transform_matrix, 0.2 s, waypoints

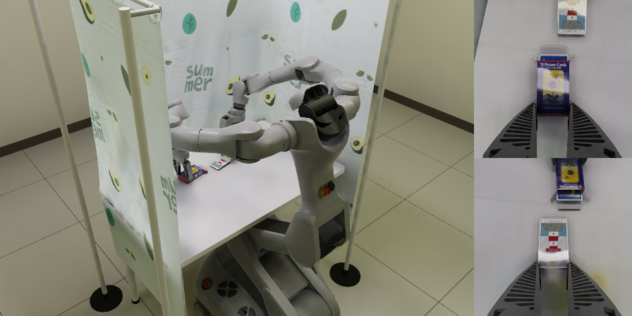R 558 -99 23, -4 30 -95, 99 16 1, 51. L 554 155 30, 2 -14 -99, -98 -17 0, 61. Camera -849 1014 1237, 64 -53 -56, -64 -77 0
right matrix: -0.154 0.987 -0.045 0.558 0.939 0.160 0.305 -0.099 0.308 0.005 -0.951 0.023; gripper: 0.051
left matrix: 0.172 -0.985 0.020 0.554 -0.975 -0.173 -0.137 0.155 0.138 0.004 -0.990 0.030; gripper: 0.061

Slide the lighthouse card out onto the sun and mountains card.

right matrix: -0.154 0.987 -0.043 0.558 0.941 0.159 0.298 -0.102 0.301 0.006 -0.954 0.021; gripper: 0.049
left matrix: 0.173 -0.985 0.020 0.554 -0.975 -0.174 -0.136 0.155 0.138 0.004 -0.990 0.030; gripper: 0.059
